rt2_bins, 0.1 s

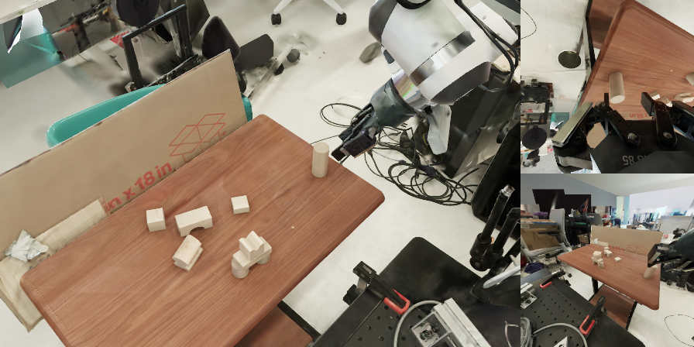R 529 -240 84, 43 37 -83, -44 88 16, 58. Camera 161 310 736, 49 -45 -75, -68 -73 0

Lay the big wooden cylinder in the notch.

0 128 126 128 128 127 129 88
